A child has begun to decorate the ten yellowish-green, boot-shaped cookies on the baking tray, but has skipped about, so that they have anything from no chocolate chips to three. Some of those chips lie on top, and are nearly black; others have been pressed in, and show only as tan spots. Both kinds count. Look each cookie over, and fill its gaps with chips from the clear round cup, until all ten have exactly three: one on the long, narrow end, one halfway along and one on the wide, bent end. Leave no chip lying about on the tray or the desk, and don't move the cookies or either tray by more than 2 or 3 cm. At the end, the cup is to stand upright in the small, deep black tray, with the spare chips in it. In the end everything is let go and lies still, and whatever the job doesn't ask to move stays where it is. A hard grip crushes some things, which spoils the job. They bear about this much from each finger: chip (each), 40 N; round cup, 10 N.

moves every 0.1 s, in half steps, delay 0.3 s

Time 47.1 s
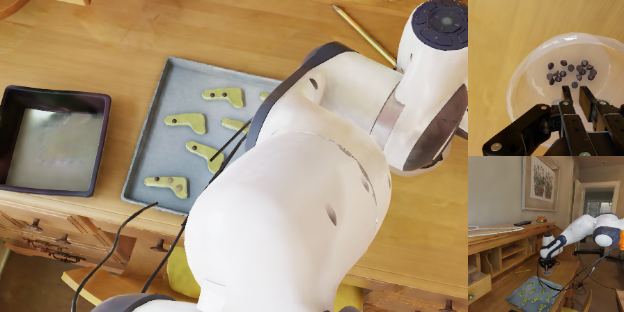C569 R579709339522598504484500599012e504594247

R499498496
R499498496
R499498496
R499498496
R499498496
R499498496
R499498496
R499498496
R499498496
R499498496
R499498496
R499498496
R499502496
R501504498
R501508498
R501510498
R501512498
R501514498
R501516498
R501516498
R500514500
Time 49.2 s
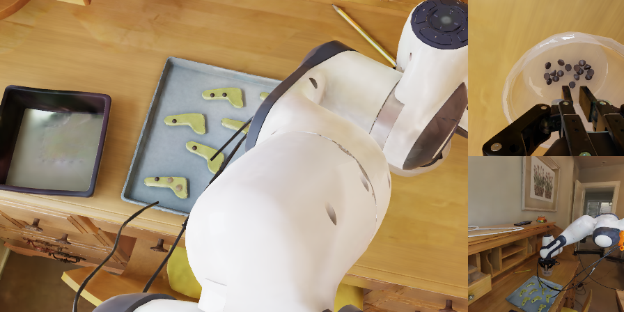C569 R578709339522598504484500599012e505595247

R500512500
R501510502
R501510502
R501508502
R501508502
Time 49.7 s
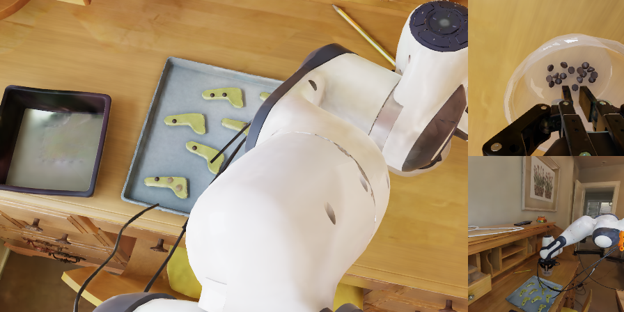C569 R578710338522598503484500599012e505595247

R501506504
R502504506
R502502506
R502502506
R502502506
R501502504
R501502504
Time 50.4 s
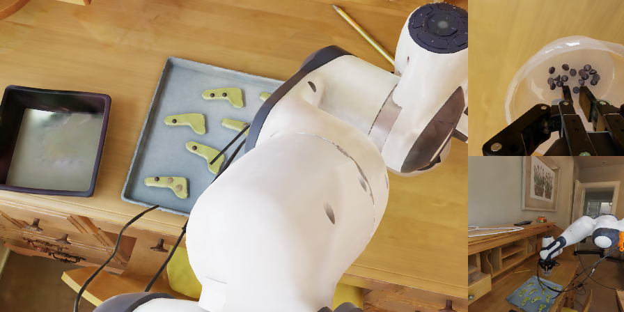C569 R578711338522598503484500599012e505595247

hold
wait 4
R500502500498500501488
R500502500498500501488
R499502498498500501490
R499502498498500501494
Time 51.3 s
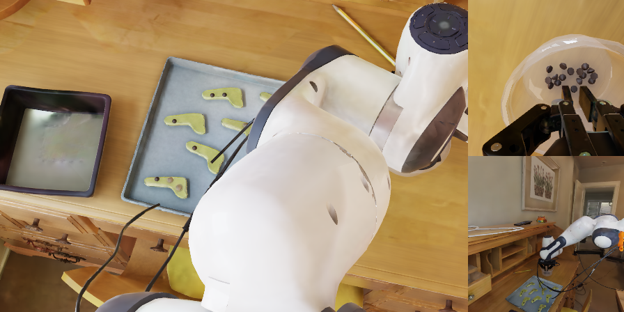C569 R579711339522598504484500599010e505596247

R499502496498500501494
R499502496498500501494
R499502496
R499502496
R499502496
R499502496
R499502496
R499502496
R499486496
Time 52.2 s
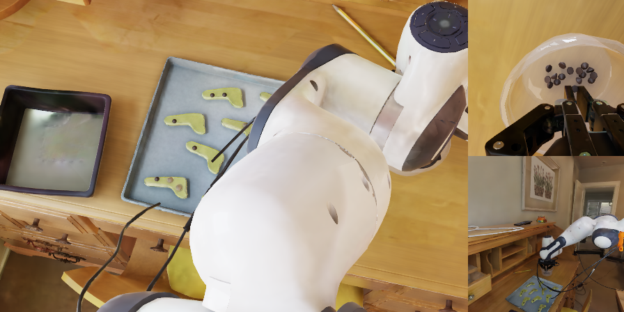C569 R579711339522598504484500599006e505596247

R499472496
R499434496
R499398496
R486378496
R469374494
R424404489499508498493
R386440479498518499494
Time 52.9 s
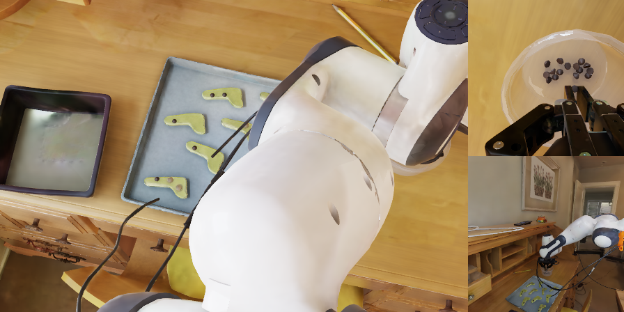C569 R578703341521598504484500599006e503593246

R352478472498528499493
R337502468498534499494
R344516466498534499493
R359522465498532499494
R405526467499522498494
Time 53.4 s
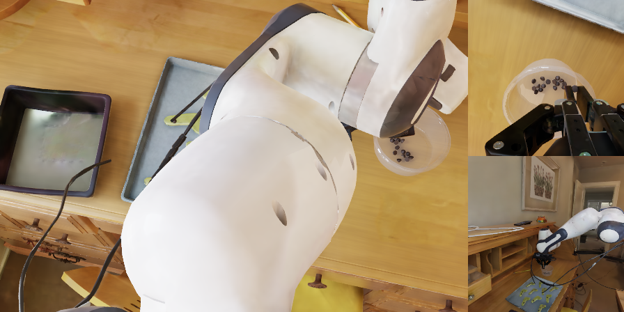C569 R555698342519598501496500600006e494587244

R444530472501514498494
R483526478501510498493
R502522487503506497494
R509508493505504496494
R506496498506502498494
